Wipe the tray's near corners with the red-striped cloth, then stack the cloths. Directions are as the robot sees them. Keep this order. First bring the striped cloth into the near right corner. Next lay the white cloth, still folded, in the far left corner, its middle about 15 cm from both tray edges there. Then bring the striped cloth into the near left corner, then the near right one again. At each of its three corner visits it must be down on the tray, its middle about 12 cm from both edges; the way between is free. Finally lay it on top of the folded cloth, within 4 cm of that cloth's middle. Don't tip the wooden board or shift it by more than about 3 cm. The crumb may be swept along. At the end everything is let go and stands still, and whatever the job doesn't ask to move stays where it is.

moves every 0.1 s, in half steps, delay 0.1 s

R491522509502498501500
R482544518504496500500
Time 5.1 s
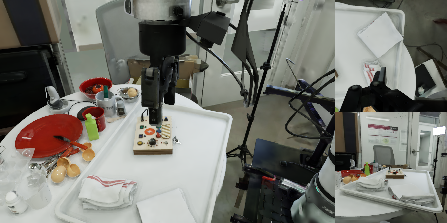C538 R495571336501598480473481405084e612495331

R465588534508492502500
R453622550511488501500
R445648562513486500500
R439660568515486501500
R436662573515484501500
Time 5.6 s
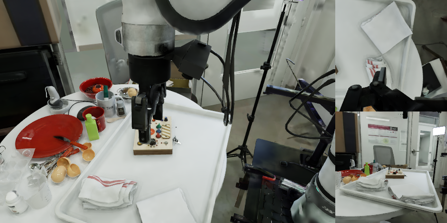C538 R487588342500599485477485404084e603494334

R435662572515484501500
R435660572515484501500
R433658572515484501500
R435650568515484501500
R434642565513484500500
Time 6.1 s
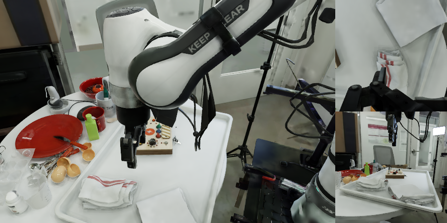C538 R477619354500600494485494401084e581497340

R441610555511486501500
R450584547509488500500
R462546535506492501500
R474518525504494502500
R482500518504496502500
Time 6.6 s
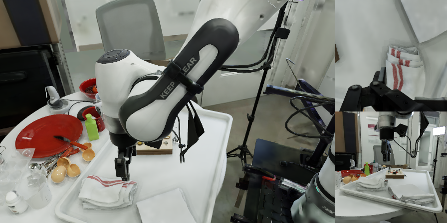C538 R469638360501600498490499400084e564503345

R490492515
R493492514
R496494513
R496496512
R498498508
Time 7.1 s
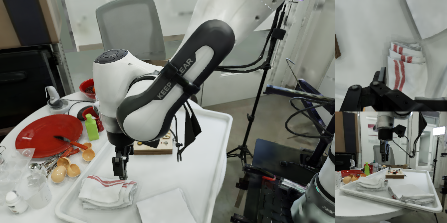C538 R468638362500600500491500400084e562504345

R500500504
hold
hold
hold
R505530498
R512558499
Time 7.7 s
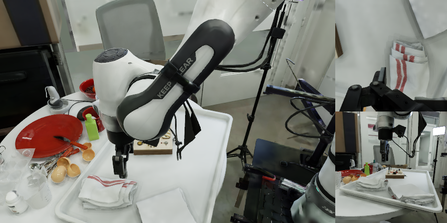C538 R467638363500600500492500400084e562504345

R519602498
R525636499
R521644497
R513636497
R492608498
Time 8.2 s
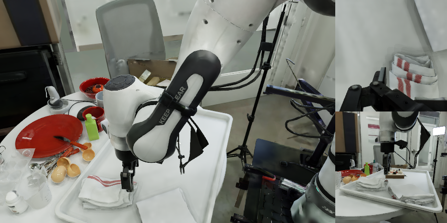C538 R471657363501600500493500400084e553510348

R471584499
R457564501
R448554501
R460536500
R471524499
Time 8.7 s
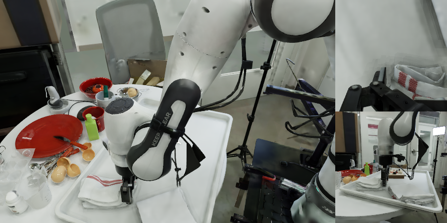C538 R467671363501600499494499400084e543519351

R483512498
R490504497
R495502497
R496502496
R497502496
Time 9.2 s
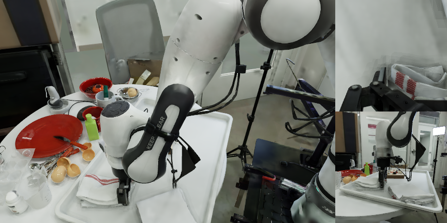C538 R465673363500600499494499400084e541522351

R497502496
hold
hold
hold
hold
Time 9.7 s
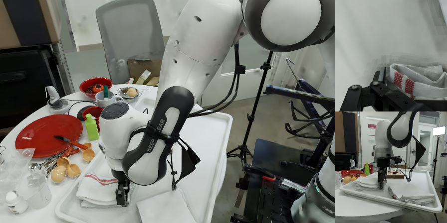C538 R465673363500600500492500400084e540522350

R500500500500498500460
R500500500500498500460
R500500500500500500460
R503502499500500500460
R504502500500500500460
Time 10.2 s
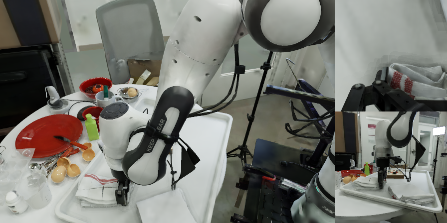C538 R464673363500600500492500400079e540522350

R504502500500500500460
R503502499
R503502499
R503502499
R503502499
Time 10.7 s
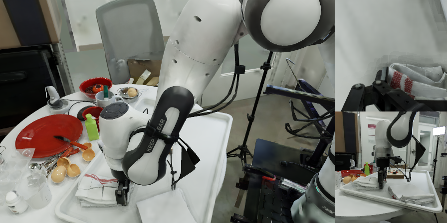C538 R464673363500600500492500400079e540522350

R503502499
R503502499
R503502499
R504502497498500499460
R503500495498500499460
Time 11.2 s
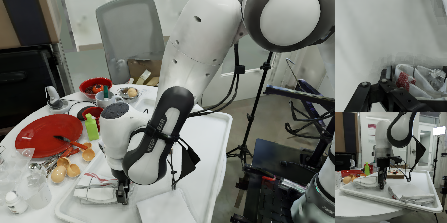C538 R464673364500600501492500400068e540522351

R504500496498500499460
R504500496498500499460
R504500496498500499460
R504500496
R504500496
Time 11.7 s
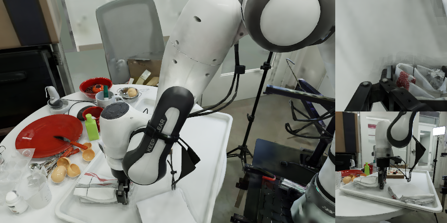C538 R464673363500600501492500400067e541522350

R504500497
R504500497
R504500497
R504474497
R504446497
R503402499
R501360503
R513332524500496500490
R528322543501492503490
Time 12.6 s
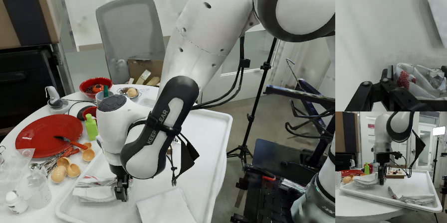C538 R465665362501600500493500400066e546517350

R555352574499480502490
R577384597499470502490
R575422591499470502490
R563448576499474502490
R538464541498484504490
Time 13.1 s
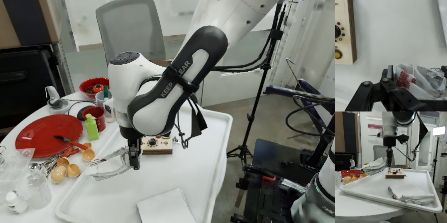C538 R474644376501600501506501400066e561505350

R514472516498490504490
R498474504498494504490
R490474502
R488472505
R489472508
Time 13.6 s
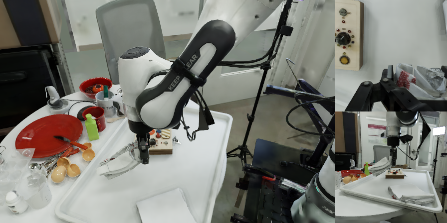C538 R479644379502600500512500401066e564504351

R492474507
R495482506
R499490506
R500498504
R501504503
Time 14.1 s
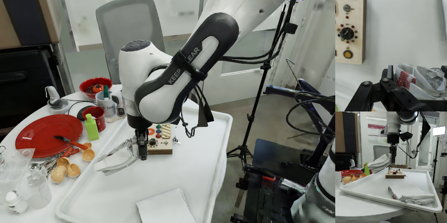C538 R478640380500600500512500401066e566503350

R499504502
R499504502
R497504501
R497504501
R497504501
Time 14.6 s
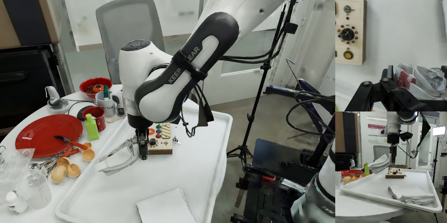C538 R478640380500600500512500401066e566503350

R497504501
R497504501
R497504501
R496502500
R496500500
R496500500
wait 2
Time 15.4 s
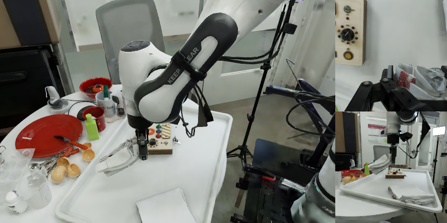C538 R478640380500600500512500401066e566503350

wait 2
R516500521500492500490
R534500544500482500490
R565502584500466500490
R595502614500454500490
R616500634499446502490
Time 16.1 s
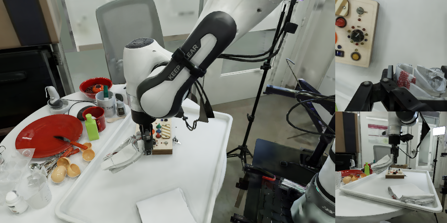C538 R482641387501600500524500403066e567503352

R627496640501442503490
R628492638500438504490
R626490632500436504490
R623492631500436504490
R621492630502436505490
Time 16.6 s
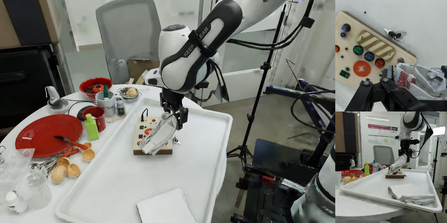C538 R504642417502600499559498419066e573502359

R618494631502436505490
R614494635501436503490
R606504636501436503490
R600518635499434502490
R576554607499450502490
